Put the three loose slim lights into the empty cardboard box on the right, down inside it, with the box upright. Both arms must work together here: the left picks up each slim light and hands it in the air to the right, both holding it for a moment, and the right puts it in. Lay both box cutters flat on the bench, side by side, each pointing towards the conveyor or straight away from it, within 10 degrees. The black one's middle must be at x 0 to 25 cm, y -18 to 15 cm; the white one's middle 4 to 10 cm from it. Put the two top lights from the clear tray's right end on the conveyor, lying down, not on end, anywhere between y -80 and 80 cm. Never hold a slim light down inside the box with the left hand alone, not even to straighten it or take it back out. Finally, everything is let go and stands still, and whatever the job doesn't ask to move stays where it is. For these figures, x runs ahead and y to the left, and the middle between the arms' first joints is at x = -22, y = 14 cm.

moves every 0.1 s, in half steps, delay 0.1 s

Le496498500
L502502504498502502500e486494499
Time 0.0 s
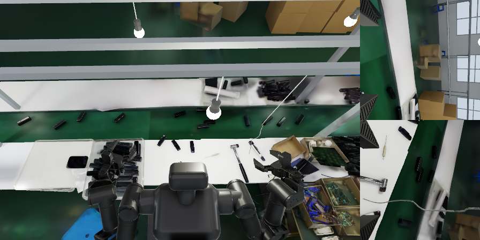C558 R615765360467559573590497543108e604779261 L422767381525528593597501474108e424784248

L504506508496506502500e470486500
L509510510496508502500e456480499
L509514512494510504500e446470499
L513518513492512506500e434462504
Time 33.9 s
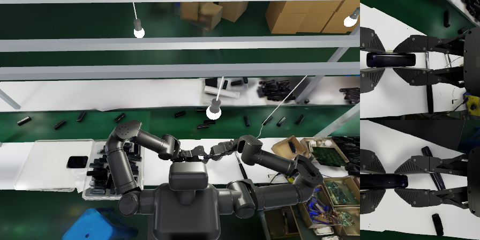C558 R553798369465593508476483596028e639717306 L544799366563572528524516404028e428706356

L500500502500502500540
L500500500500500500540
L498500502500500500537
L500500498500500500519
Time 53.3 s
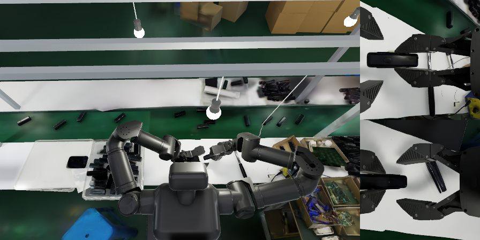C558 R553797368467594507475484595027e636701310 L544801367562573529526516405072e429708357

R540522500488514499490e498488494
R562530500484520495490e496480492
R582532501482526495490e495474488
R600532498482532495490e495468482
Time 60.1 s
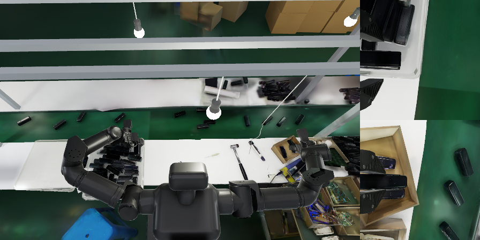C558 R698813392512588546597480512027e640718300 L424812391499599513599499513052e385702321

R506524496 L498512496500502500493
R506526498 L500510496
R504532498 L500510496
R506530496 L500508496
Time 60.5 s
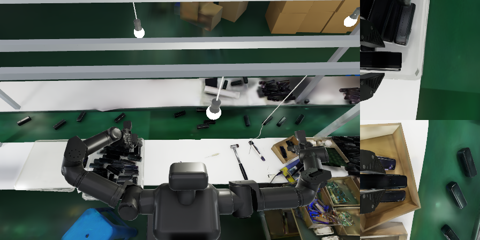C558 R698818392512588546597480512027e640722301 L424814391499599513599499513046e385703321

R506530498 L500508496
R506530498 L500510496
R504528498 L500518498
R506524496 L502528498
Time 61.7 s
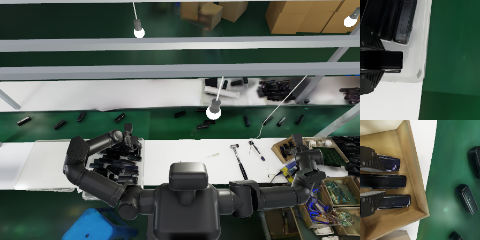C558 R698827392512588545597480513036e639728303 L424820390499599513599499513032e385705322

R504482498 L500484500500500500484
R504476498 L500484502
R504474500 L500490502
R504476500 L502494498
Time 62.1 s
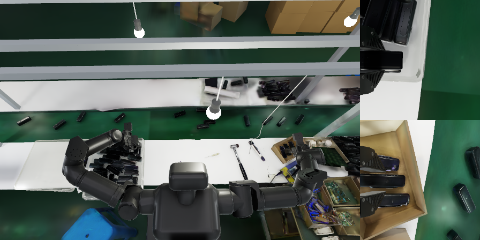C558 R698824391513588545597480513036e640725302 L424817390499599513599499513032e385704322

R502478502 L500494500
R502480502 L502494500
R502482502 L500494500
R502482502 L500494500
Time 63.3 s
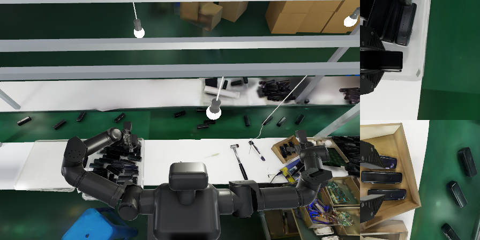C558 R699814392513588545597480512051e640719300 L423813390499599513599499513032e385703320

R502494500
hold
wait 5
L499500512500508500490
L499500526500514500490
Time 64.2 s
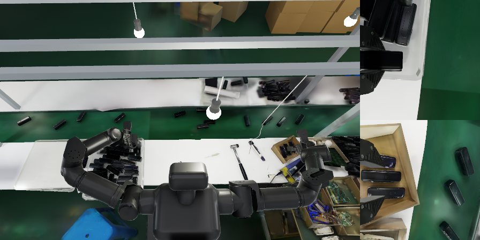C558 R699813391513588546597480512052e640718300 L424813390500599513599499510032e386702322

L497498548500524502490
L497498560500532502490
L496498566502532502490
L496502564500532502490
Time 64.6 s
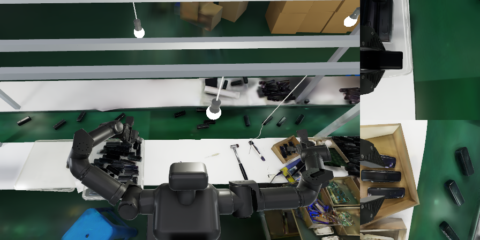C558 R699813391513588546597480512052e640718300 L424813401503599513599499489032e393700331

L496502564500532502490
L498502566500532500490
L498504564500530500490
L498504564500530502490
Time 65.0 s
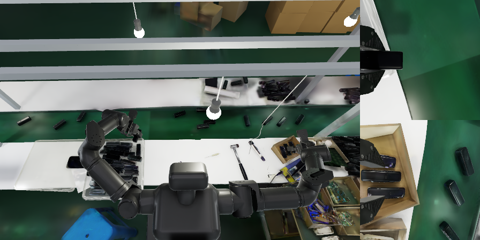C558 R699813392513588546597480512052e640718300 L424813414506599512594499466032e403701342

L498508562500532502490
L498512562500532500490
L497524556500532500490
L495534550500532502490
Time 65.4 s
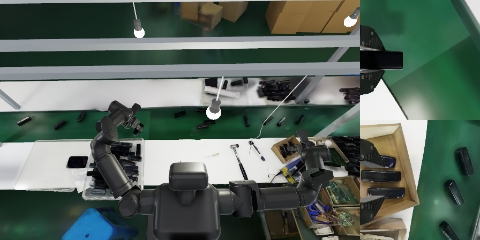C558 R699813392513588546597480512052e640718300 L424815427509599511583498444032e413707350

L494550530500532502490
L493562518500532502490
L494568504498532502490
L498566500500532502490
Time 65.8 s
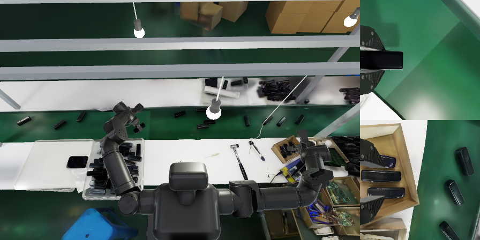C558 R699813392513588546597480512052e640718300 L424826432511599509566499425032e419716355

L496552498500518502490
L496538496
L500520500
L500512500
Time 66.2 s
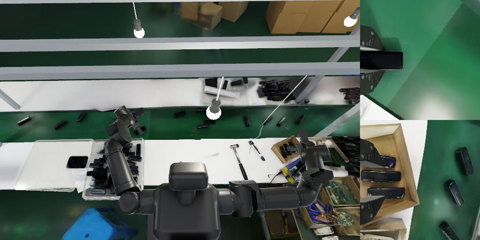C558 R699813392513588546597480512052e640718300 L424834432511599508560500420032e421723356

L502504502500500500523
L502502500500500500523
L504500500500500500519
L504500500500500500508
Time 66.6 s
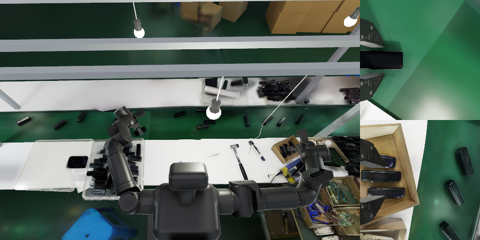C558 R699813391513588546597480512052e640718300 L424835432511599508560500420052e421724356

L502490500
L502482500
L500450500
L498422500
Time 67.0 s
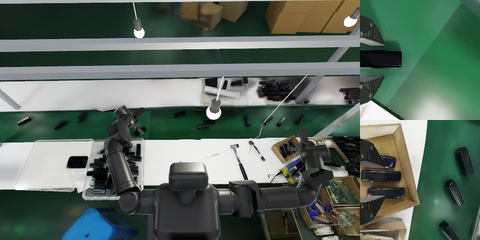C558 R699813392513588546597480512052e640718300 L424830431511599508561500420054e420720355

L498444504
L498482502
L498504492
L498502496
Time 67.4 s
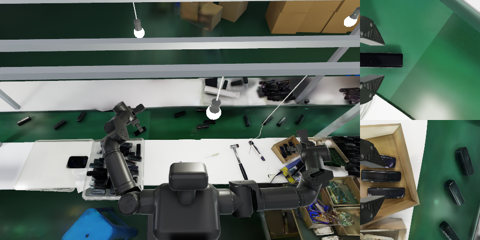C558 R699813392513588546597480512052e640718300 L424823432511599508560500420054e419715355

hold
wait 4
R476500503498496502500e500494496
R420502505495484510500e501484488
R360502500489470519500e503476476
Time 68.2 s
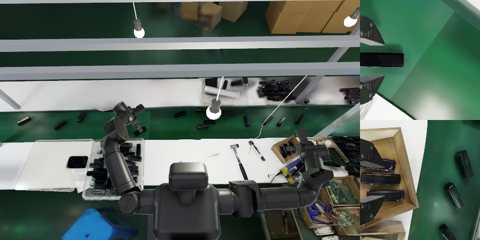C558 R692813392508589545597483517052e641717298 L424823432511599508561500420054e419715355

R331502484487466523500e502474468
R342498473489470523500e502478464
R394498472493480514500e501486474
R457498488498490504500e501496488
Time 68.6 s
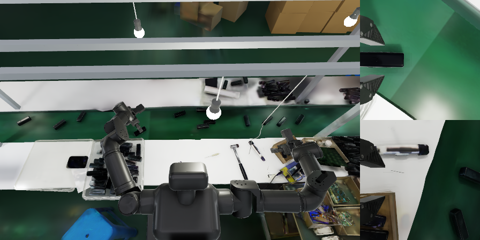C558 R662814387486592537592499538052e641713293 L424823432511599508561500420054e419715355

R492500498
R500500500
hold
hold
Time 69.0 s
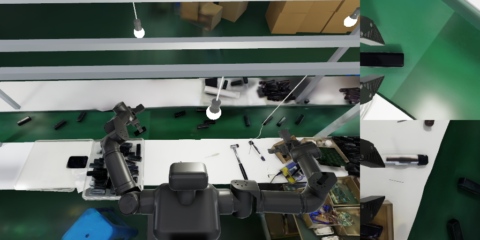C558 R661814387485592536592499539052e641713293 L424823432511599508561500420054e419715355

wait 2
R470524500496496500500e500510506
R412564497490488499500e501526516
R388572496490484499500e501530520
R428538500496490500500e501516512
R486506501
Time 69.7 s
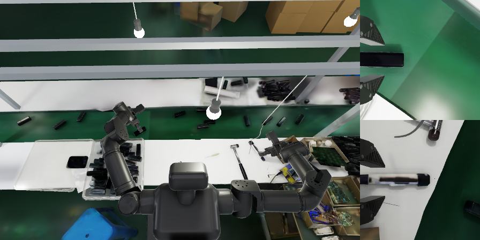C558 R645824386484594530589500546052e641716294 L424823432511599508561500420054e419715355

hold
hold
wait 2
L500496496500506500500e500494498
L497484488500522504500e494474494
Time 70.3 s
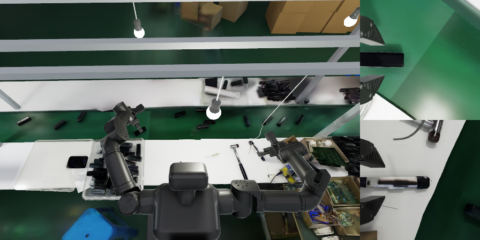C558 R646824386485594530589500546052e641716295 L424823432511599508559500419054e419712354

L492468470501540510500e487448485
L493458444501552510500e481424475
L489456410494560506500e476412463
L487458379488562503500e473412455
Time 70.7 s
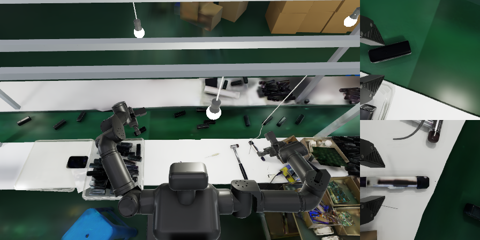C558 R646824386485594530589500546052e641716294 L423816421506600504525502403054e416702350

L490462356484556499500e475416449
L497468352482548495500e477428449
L501474370484536493500e481446457
L503482416490520493500e488466471
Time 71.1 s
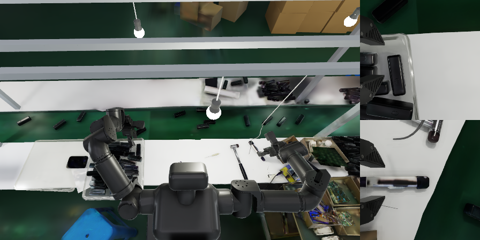C558 R646824386485594530589500546052e641716294 L421810392507599489489490401054e412688342

L502490466496506496500e495486486
L502496492
hold
hold
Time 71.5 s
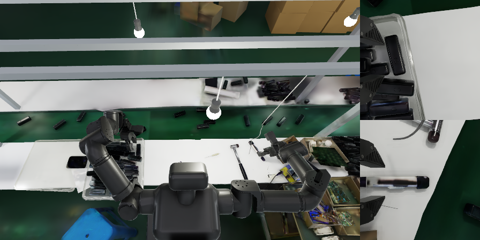C558 R646824386485594530589500546052e641716294 L422809388508599487486489402054e409685337

hold
L492504470506504492500e477494477
L501512408512510471500e436484434
L521510385512508461500e427488422
L522502431505502478500e461494456
L509496485
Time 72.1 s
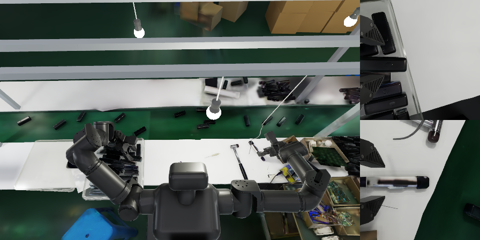C558 R646824386485594530589500546052e641716294 L424810372526596493480499402054e401683329

L502498504
hold
hold
R502510502500500500494 L504510500
R504520502500500500494 L506522496500504498500
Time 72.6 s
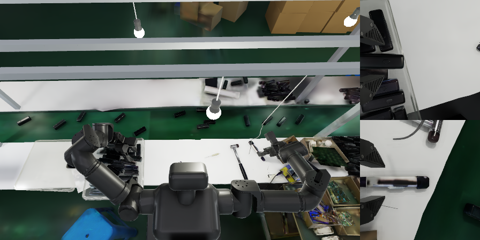C558 R646824387485594531589500546051e641717295 L424811372526596494480500402054e400684328

R504530500 L508530492
R502522498 L506520498
R502524498 L502520500
R502528498 L500526502
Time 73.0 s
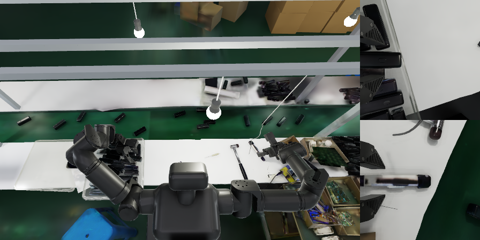C558 R646828387485594531589499546046e641718296 L425815371527596493478500403054e400686330

R500528494 L500522500
R500518496 L500514500
R502514498 L498510502
R500510498500500500464 L498508500500500500461
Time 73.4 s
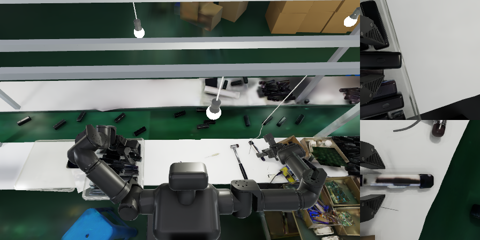C558 R646832387485594531589500546046e641720297 L425819371527596493478499403054e400688331

R500508498498500500464 L500504502500500500461
R500504498498500500473 L500500502500500500471
R500502500500500500489 L500500502500500500484
R498494500500500500489 L498492502500500500484
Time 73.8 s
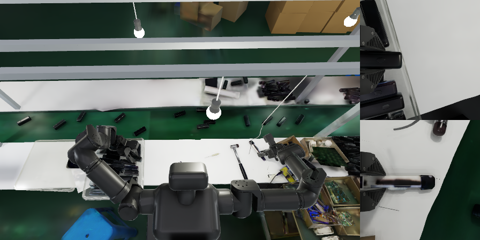C558 R646832387485594531589500546022e641720297 L425819371527596493478499403032e400688331

R498486498500500500489 L498484502500500500484
R500482500 L500474502
R502480502 L502470500
R500482502 L502468500
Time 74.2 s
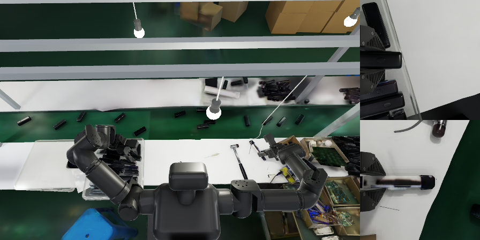C558 R646830386485594531589499546022e641719296 L425815371527596493477499403032e400686330

R500482504 L502470500
R498482502 L502470500
R498482502 L500470500
R500484502 L500472500
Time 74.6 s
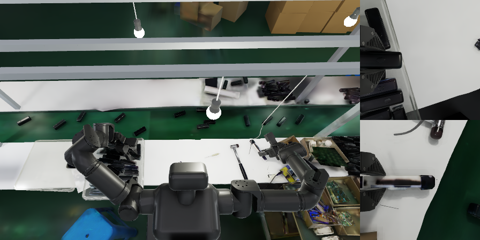C558 R646827386485594531589499546022e641718296 L425809371527596493477499403032e400683327

R500490502 L500484500
R500494502 L502494500
hold
hold
